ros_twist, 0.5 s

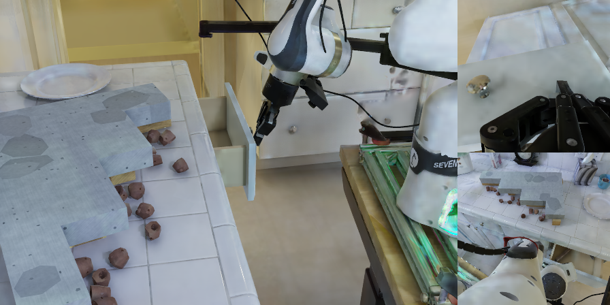R 309 -307 -98, 36 3 -93, 9 99 6, 0. Camera 449 866 569, -5 -86 -51, -100 6 0

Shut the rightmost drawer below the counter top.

twist: {linear: {x: 0.127, y: 0.018, z: -0.051}, angular: {x: 0.03, y: -0.28, z: 0.07}}
gripper: {position: 0.000}
